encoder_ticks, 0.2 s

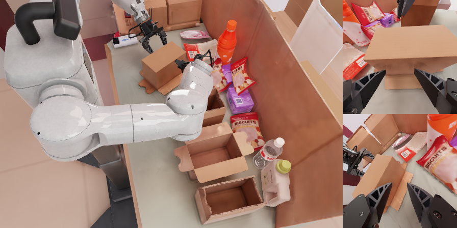R joints -11 -85 -27 -65 116 19 7, 439 210 148, 10 74 -67, 72 -52 -46, 38. L joints -10 -20 71 -69 -68 -33 -43, 362 408 106, 32 -61 -72, -90 -43 -4, 82. Camera 159 -496 993, 15 49 -86, 96 -28 0
1918,1084,1746,1306,3372,2265,2123,38,1931,1819,2856,1263,1271,1668,1557,82

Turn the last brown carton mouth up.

1912,1085,1749,1307,3381,2264,2117,39,1921,1831,2858,1256,1282,1663,1561,82
